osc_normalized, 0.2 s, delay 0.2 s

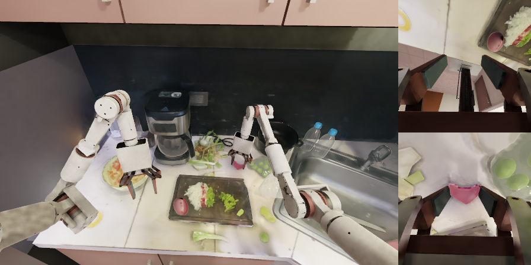R 681 -195 166, 1 0 -100, -46 -89 0, 53. L 421 182 327, -25 -7 -97, 28 -96 0, 63. Base. Camera 112 1 843, 77 0 -64, 1 -100 0

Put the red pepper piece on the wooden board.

[0.037, 0.004, 0.210, 0.005, -0.032, -0.003, -0.21, 0.000, 0.000, 0.000, 0.000, 0.000, 0.000, -0.63, 0.000, 0.000, 0.000]
